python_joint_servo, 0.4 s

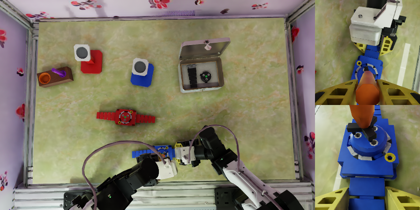R joints 30 96 27 9 -47 -50, 182 -57 14, -9 80 -59, 100 8 -4, 35. L joints -54 75 52 -31 12 18, 174 9 144, 17 -57 -80, -96 -26 -2, 18. Camera 307 20 862, 9 0 -100, -2 -100 0
right.servo_j([0.522, 1.677, 0.464, 0.151, -0.825, -0.873])
right.gripper.move(0.035)
left.servo_j([-0.935, 1.313, 0.909, -0.542, 0.201, 0.315])
left.gripper.move(0.018)

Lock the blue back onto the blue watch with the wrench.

right.servo_j([0.522, 1.677, 0.464, 0.152, -0.825, -0.873])
right.gripper.move(0.020)
left.servo_j([-0.929, 1.314, 0.910, -0.545, 0.195, 0.312])
left.gripper.move(0.003)
